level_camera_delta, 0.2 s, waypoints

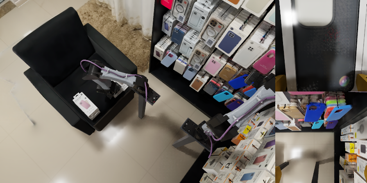R 572 860 333, 31 88 35, 77 -2 -64, 93. L -187 1449 530, -3 93 38, 67 -26 70, 74. Camera 1473, 0 94 34, 100 0 0

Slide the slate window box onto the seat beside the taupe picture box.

R500500500 L478460501502500507519
